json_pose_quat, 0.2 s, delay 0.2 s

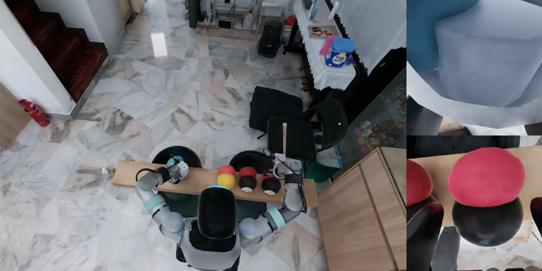R 299 -295 919, 22 -2 -98, -6 -100 1, 75. L 290 215 829, 27 24 -93, -60 -71 -36, 57. Camera -145 27 1869, 57 3 -82, 7 -100 1
{"right": {"position": [0.299, -0.295, 0.919], "rotation": [0.008, 0.994, -0.031, 0.109], "gripper": 0.075}, "left": {"position": [0.290, 0.215, 0.829], "rotation": [0.163, -0.921, 0.344, -0.088], "gripper": 0.057}}

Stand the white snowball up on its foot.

{"right": {"position": [0.299, -0.295, 0.918]}, "left": {"position": [0.291, 0.215, 0.841], "rotation": [0.162, -0.921, 0.342, -0.091], "gripper": 0.040}}
